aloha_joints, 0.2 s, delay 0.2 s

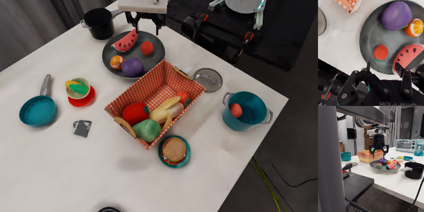R joints -14 14 -14 -147 7 160 118, 392 -222 99, -1 -1 -100, 47 -88 1, 71. Camera 811 119 550, -37 -26 -89, -56 83 0
[-0.243, 0.240, -0.240, -2.560, 0.129, 2.795, 2.057, 0.81]

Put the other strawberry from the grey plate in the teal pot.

[-0.256, 0.258, -0.231, -2.537, 0.176, 2.787, 1.999, 0.81]
